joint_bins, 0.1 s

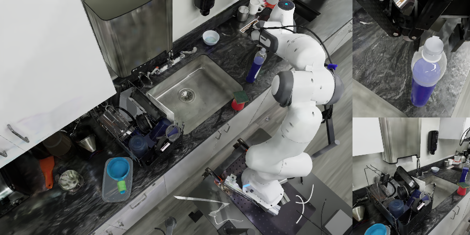R joints -51 16 3 -104 -4 131 15, 446 -506 427, 9 -16 -98, -87 -48 0, 46. Camera 49 510 1491, 34 -31 -89, -67 -74 0

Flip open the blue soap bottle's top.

128 128 128 128 128 128 128 121
